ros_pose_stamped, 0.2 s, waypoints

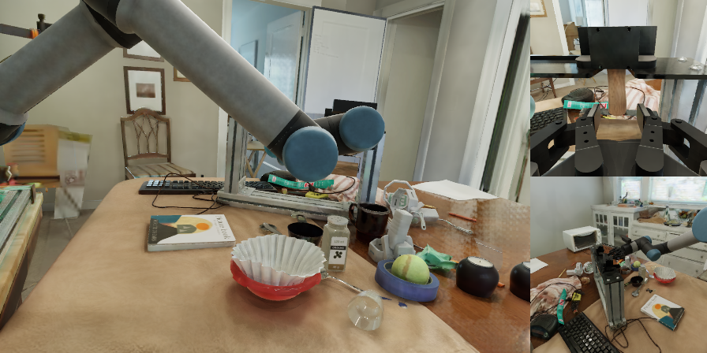R 845 158 221, 32 92 -21, 94 -33 -2, 42. Camera 478 -619 312, 21 95 -22, 98 -20 8
pose: {position: {x: 0.8448, y: 0.1580, z: 0.2212}, orientation: {x: -0.639, y: -0.446, z: -0.506, w: 0.370}}
gripper: {position: 0.0423}

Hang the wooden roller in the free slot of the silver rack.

pose: {position: {x: 0.8410, y: 0.1498, z: 0.2278}, orientation: {x: -0.639, y: -0.446, z: -0.506, w: 0.371}}
